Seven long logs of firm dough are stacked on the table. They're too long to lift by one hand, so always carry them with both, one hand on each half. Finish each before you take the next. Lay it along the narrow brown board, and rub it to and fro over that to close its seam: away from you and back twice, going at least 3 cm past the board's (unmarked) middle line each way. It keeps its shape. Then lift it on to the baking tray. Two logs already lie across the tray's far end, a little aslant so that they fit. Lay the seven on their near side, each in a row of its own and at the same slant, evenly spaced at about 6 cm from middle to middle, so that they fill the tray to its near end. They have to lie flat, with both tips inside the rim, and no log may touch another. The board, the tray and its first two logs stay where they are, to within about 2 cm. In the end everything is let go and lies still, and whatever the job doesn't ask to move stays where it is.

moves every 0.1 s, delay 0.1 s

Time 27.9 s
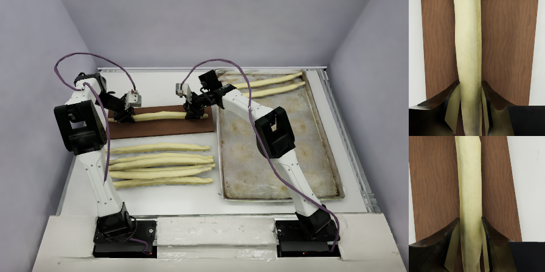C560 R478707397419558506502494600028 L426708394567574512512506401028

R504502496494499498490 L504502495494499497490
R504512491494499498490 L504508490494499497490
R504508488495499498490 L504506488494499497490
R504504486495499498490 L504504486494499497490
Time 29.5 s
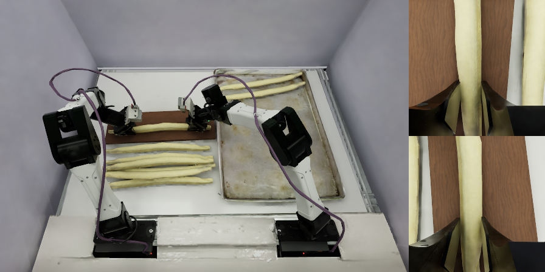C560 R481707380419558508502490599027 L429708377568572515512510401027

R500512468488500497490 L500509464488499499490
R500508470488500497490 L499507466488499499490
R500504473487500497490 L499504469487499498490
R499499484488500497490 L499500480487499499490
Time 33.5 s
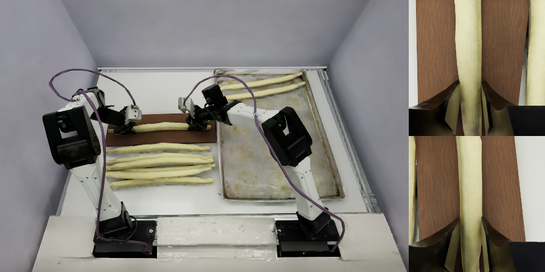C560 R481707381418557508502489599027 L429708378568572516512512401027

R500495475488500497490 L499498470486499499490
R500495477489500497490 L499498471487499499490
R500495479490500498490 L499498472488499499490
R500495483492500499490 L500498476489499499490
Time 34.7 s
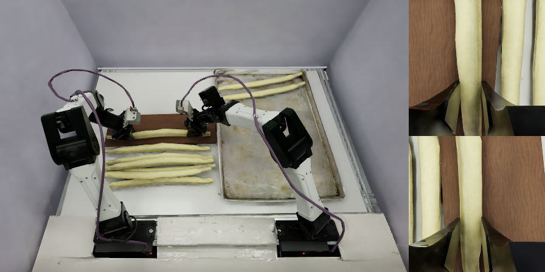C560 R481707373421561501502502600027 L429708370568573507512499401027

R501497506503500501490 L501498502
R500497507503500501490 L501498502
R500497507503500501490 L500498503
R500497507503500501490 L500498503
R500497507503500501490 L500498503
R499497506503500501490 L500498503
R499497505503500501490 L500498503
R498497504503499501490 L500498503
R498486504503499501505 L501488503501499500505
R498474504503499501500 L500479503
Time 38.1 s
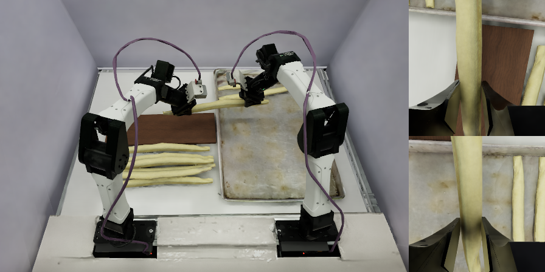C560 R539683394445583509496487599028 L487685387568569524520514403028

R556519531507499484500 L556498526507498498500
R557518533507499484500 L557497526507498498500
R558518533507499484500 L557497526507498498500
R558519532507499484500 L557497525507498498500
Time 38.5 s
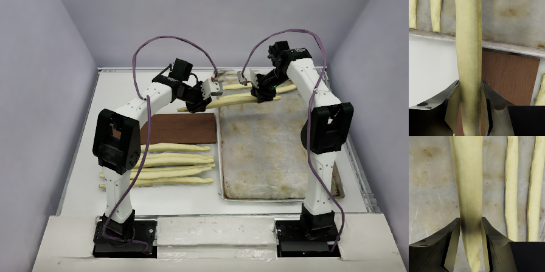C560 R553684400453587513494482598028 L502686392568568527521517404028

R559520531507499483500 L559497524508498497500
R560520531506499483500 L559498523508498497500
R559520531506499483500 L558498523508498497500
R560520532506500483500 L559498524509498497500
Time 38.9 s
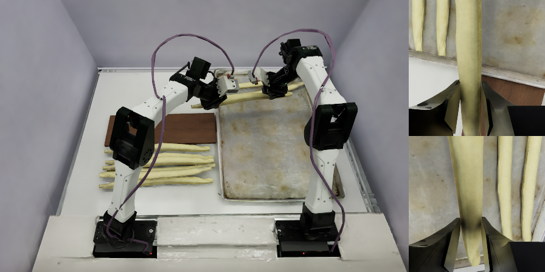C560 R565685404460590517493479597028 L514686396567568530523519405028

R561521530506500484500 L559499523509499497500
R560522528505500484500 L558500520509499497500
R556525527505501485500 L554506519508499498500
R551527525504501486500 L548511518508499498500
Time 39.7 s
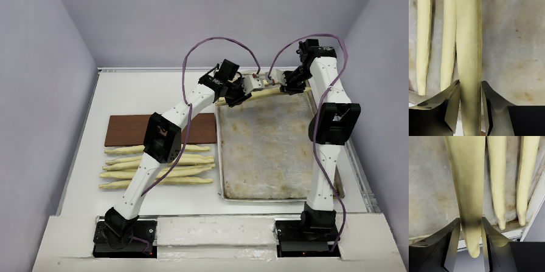C560 R589691415476594524489473596028 L538692406568565535525524406028

R520520517503500493500 L516511511508500499500
R520520517503500493500 L516512511508500499500
R520519517503500493500 L516511511508500499500
R519521516503501493500 L516513511508500499500
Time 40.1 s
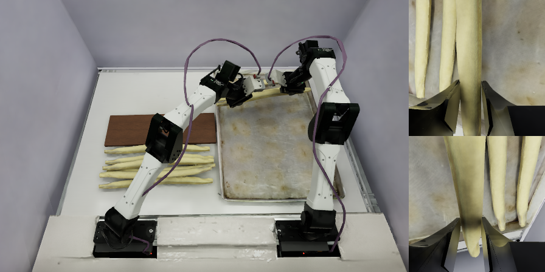C560 R590693416476594524489472595028 L539694406567565535526524406028

R519521516503501493500 L515513511508501499500
R519522516503501493500 L515514512508501499500
R518525515502501493500 L514516511508501500500
R517525514502501494500 L513516510507501500500
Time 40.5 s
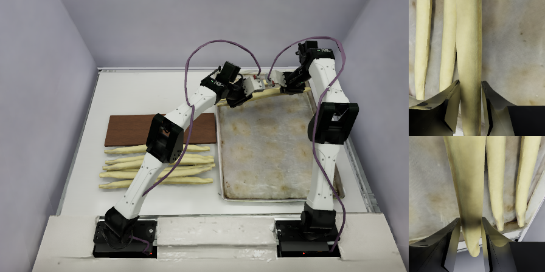C560 R591693417477594526488471595028 L540695407568564536527525407028

R516524513501501494500 L512514508507501500500
R516522512501501495500 L512512507506501500500
R516520512501501494500 L512511507507501500500
R516518511501501495500 L511509507507501500500
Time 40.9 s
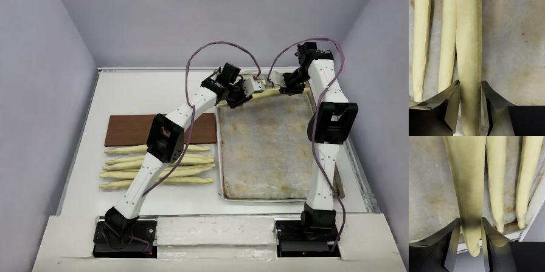C560 R591695418477594525488471595028 L540697408568564537527525407028

R516517511502501494500 L511509508507501500500
R516515510501501495500 L511507507507502500500
R515509507501502495500 L510503505506502500500
R513503504501502496500 L509498503505502500500
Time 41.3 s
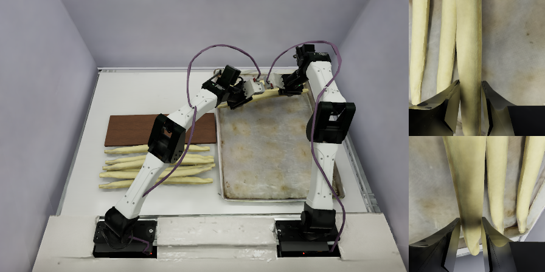C560 R591700420478594526487471595028 L541701409567563538528526408028

R511497501501502496500 L506492501505502500500
R508493501502502497500 L503491502504502500500
R505493500 L500492502503502501500
R502494500 L498494501
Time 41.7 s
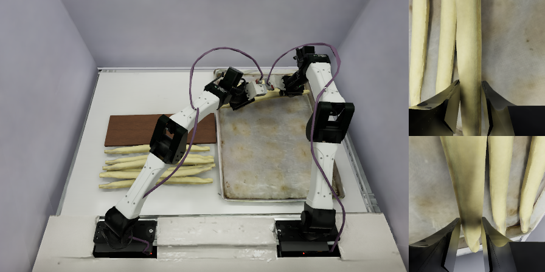C560 R594701421481595526487471595028 L543701409568562539527529408028

R501494499 L497496501
R501495497 L496500499
R500495496 L496503499
R501494496 L496504499
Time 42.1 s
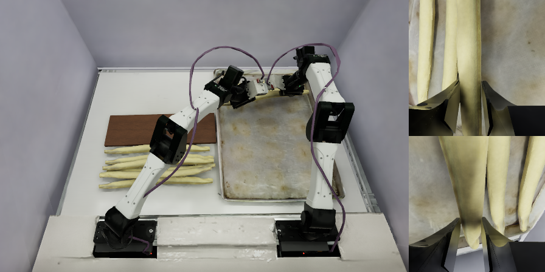C560 R594702421482595527487471595028 L544699410569561540525532409028

R501492497 L496503500
R500491499 L497503501
R500492499 L497503500
R500494499 L498505499
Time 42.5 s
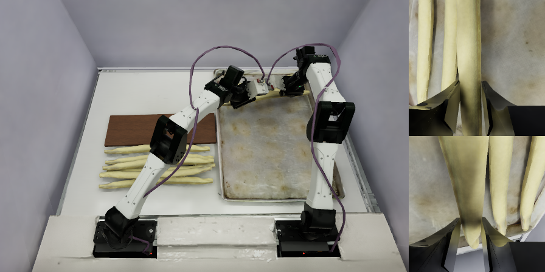C560 R595701421482595527487471595028 L544698410569561539525531408028

R499496499 L497506499
R499497499 L497506499
R499497499 L497506499
R499497499 L497506499
R499498500 L497506499
R499498500 L497506499
R498498500 L497506499
R498498500 L497506499
R498498500 L497505499
R498499500 L497505499
R499498501 L498505500
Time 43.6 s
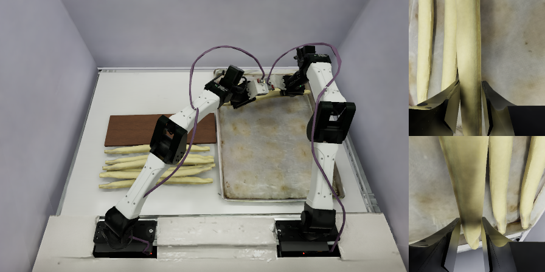C560 R595701420483595526487471595028 L544698409569561539524531408028

R499498502 L498503500
R499498502 L498502501
R499498503 L498502501
R499498503 L498502501
R499498503 L499502501
R499498503
R499499502
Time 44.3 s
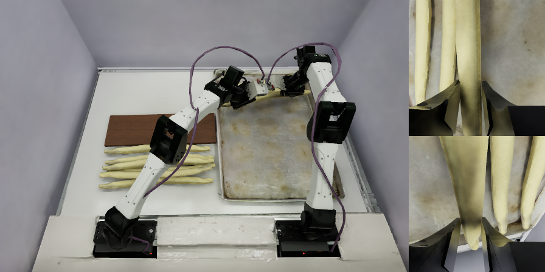C560 R595700420483595526487472595028 L544699409569561539524531408028

R499499502
R499500502
R500500502
hold
hold
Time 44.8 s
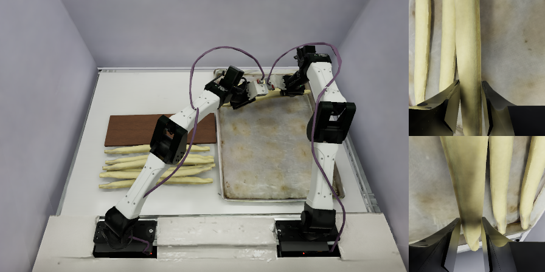C560 R594700420482595526487471595028 L544699409568562539524531408028

hold
L500498500
L500497500
L500497500
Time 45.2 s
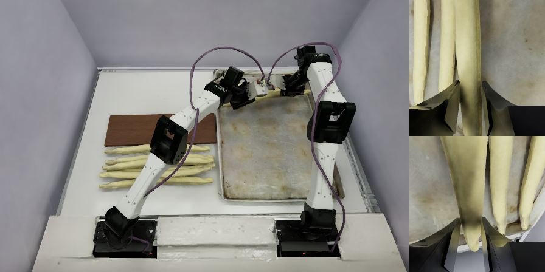C560 R594700420482595526487471595028 L544700409568562539525530408028

R503505503500499500506 L502502500500499499506
R505510504 L504506500500498499500
R505519504 L505516500
R504530503 L504526499
R504537502 L504532498
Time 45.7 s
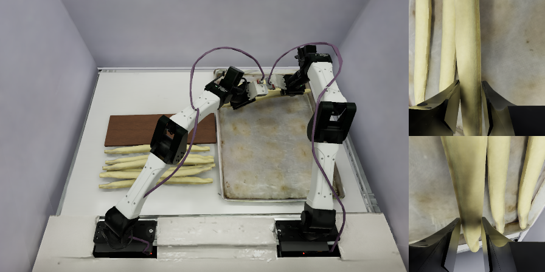C560 R595700421481594527486470594028 L544700410568561540525531408028

R503539500 L503533496
R504528501 L504523498
R505521503 L504516500
R505515502 L504510500
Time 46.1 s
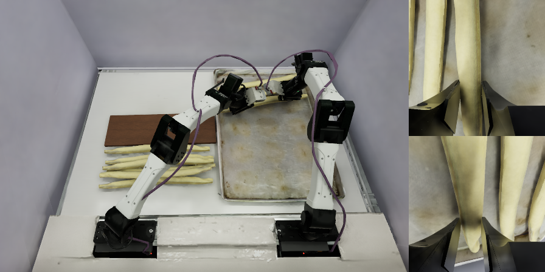C560 R594709420480595525486472595028 L544709409568562539526530408028

R504512502 L504507499
R504511500500500499519 L504506498501500499519
R505510500500500498519 L503505498500500499519
R504511497498500499515 L504504499501500499515
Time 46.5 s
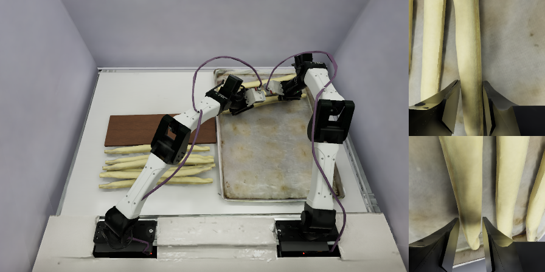C560 R596708423482593531486467593038 L543710410567562541527531409038

R492520485492498501500 L506506494
R481528480489496502500 L506506494
R480528480488496503500 L504506495
R482522484490496502500 L503506495
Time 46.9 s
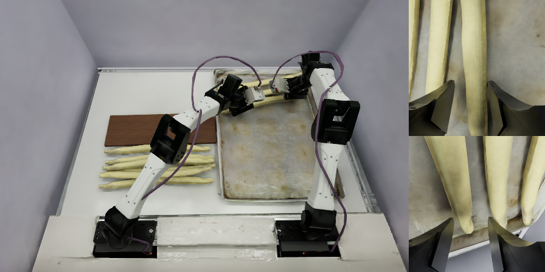C560 R601707424485593534489464593046 L543709411567561542528531409046

R488508489494497502500 L504500493
R495500491496499502500 L504494492
R501490491 L505486489
R502480490 L506477486
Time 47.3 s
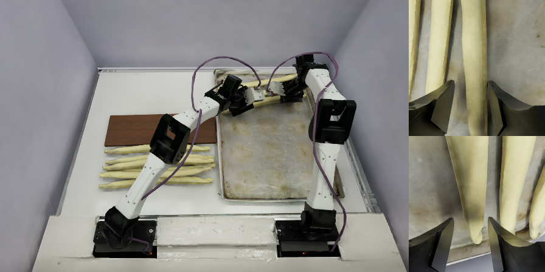C560 R597709421484595528486470594046 L543709411567561542528532409046

R502465489 L505463483
R501451489 L504449481
R490442485502499504495 L494440477499502500495
R480438481502499506495 L484429478501502499495
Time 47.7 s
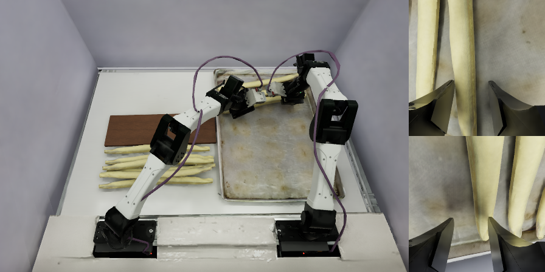C560 R597706416483596523486475596045 L543709406565566538526528408046

R481452485502499506493 L486432484503502497493
R472467481500499507500 L482438485504502496500
R467483476498499509500 L479449487505503495500
R464494470495500510500 L472462483503504496500
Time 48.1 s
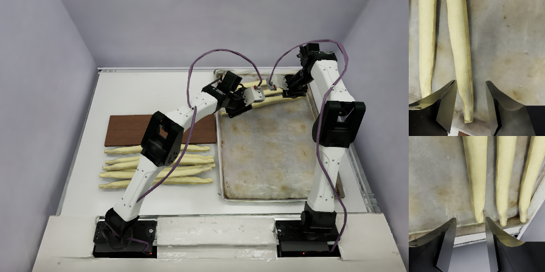C560 R591693412480595524484472595039 L536701398562570534525524406039

R460494470496500510500 L471459487505504495500
R459489475499500511500 L472453494508505493500
R459487477501501511500 L473450496510505492500
R459487478501501512500 L475451495511506492500
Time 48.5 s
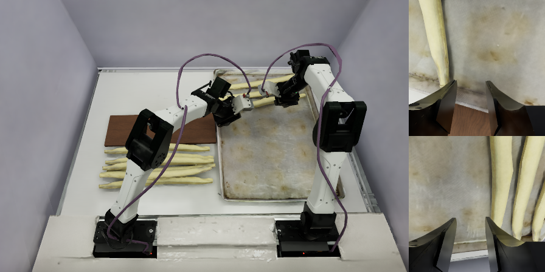C560 R580694401473595515483480596039 L523703387559576527524516404039

R460488479501502512500 L476454493510506493500
R460490479500502512500 L476458492510507493500
R459492478499502512500 L475460492509507494500
R458492478499502512500 L473463491509507494500
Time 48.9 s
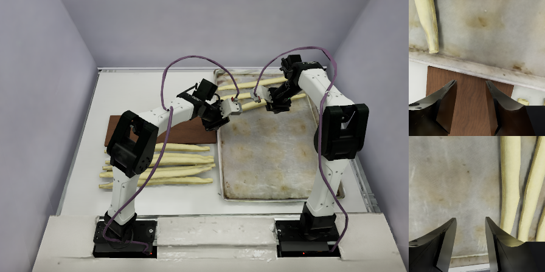C560 R568693392466593512483481597039 L512700380559577524522514403039

R458492478499502512500 L473464492508506495500
R458492477499502513500 L472467489507506496500
R457492477498502513500 L471469488506507496500
R458492477498502513500 L470472485506507497500
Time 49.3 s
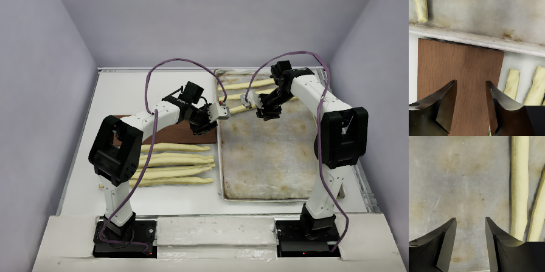C560 R556693383459591509483483597039 L501698373559578522520513403039

R457492477498502513500 L469474484505507497500
R457493476498502513500 L469475483505507498500
R457492476497502513500 L470476483504508498500
R457492477497503514500 L469478482504508498500
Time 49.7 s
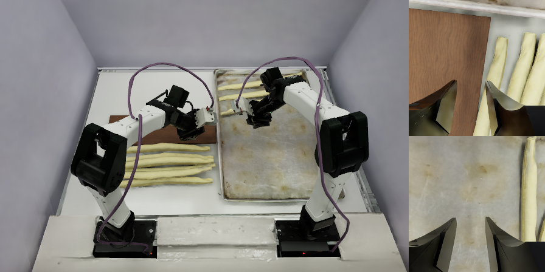C560 R545693374452588505483485597039 L489697366557580519518511402039

R456492477497503514500 L468479481503508498500
R457493477497503514500 L468481480503508499500
R456492477497503514500 L468481480503508499500
R455491478497502514500 L468483479503508499500
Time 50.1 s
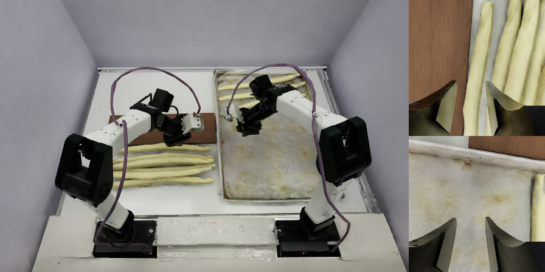C560 R533693365445584501483488598039 L477696359556582515515508401039

R455492478497502514500 L468484478503508499500
R455491477496502514500 L468485478502508499500
R455492477496503514500 L468485478502509499500
R456491477496503514500 L468486478502509499500
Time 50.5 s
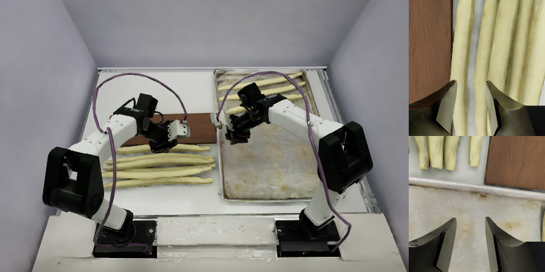C560 R521693356439579498483490598039 L465695351554583512512506401039

R455490477496503514500 L468488476502509499500
R454490478496503515500 L468488475501509500500
R454489478496503515500 L469488475501509500500
R454489478496503515500 L468489475501509500500
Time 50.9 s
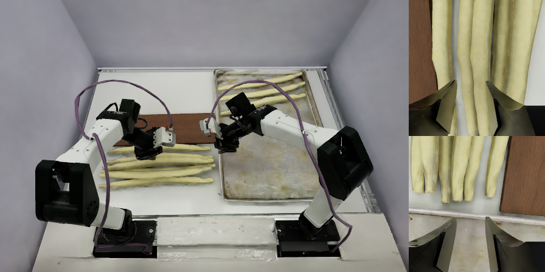C560 R509693347433574495484493598039 L453695343552585508509503400039

R454489478496503515500 L467490474501509500500
R453488479496502515500 L467491473501509500500
R454488480496502515500 L468491474501510500500
R457488482497502515500 L471492477502510501500
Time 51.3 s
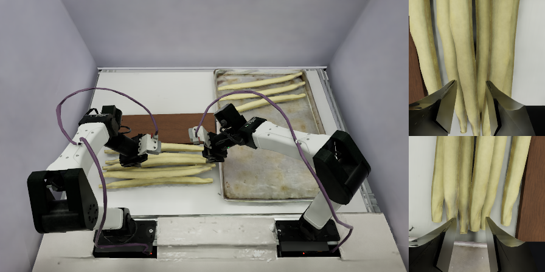C560 R498693338428568492485496599039 L442695336551586504507501400039

R466490487497503513500 L478493481502509501500
R471494490497503511500 L481495484502509501500
R474495494498503510500 L484496487502508501500
R476497496498502509500 L484497489502506502500
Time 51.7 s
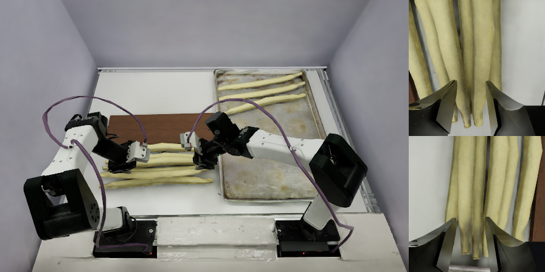C560 R489693332422562491486497599039 L434695330550586501502500400039

R479500496498502508500 L487497491502506502500
R482502498498502506500 L489497492502505501500
R486505500498502505500 L492495495502505501500
R489508501499502504500 L493496497502504501500
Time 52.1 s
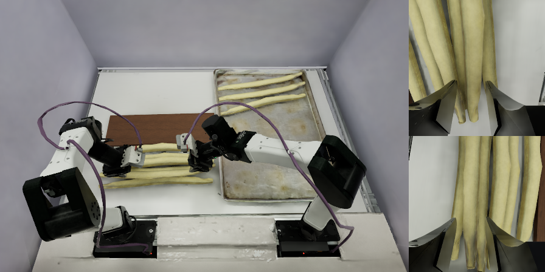C560 R484691329419558490486497599039 L431697327549587499500499400039

R491512502499502503500 L495498498502504500500
R492515502 L496501498502503500500
R491515503 L495502498
R492512504 L496500501502502500500
